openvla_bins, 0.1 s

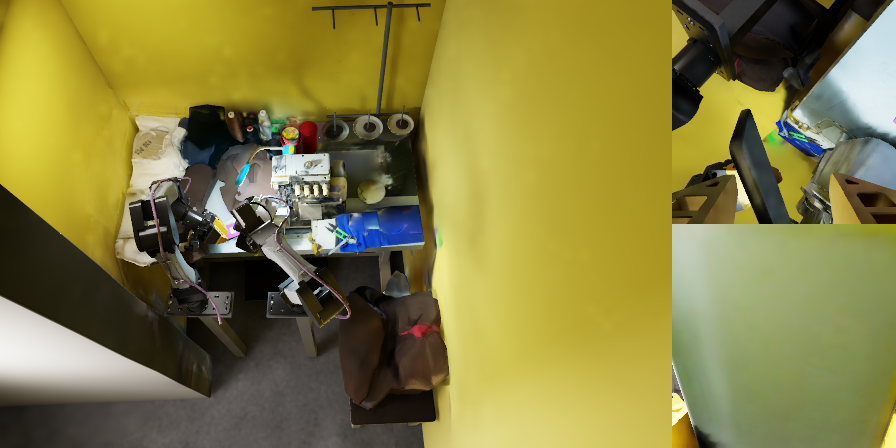R -247 4 1459, -19 -16 97, 90 36 24, 79. L -353 37 1469, 80 46 38, -16 -44 88, 42. Camera 1421, -1 -45 -89

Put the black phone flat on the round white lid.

147 134 127 119 133 131 184 124 126 128 144 131 146 139
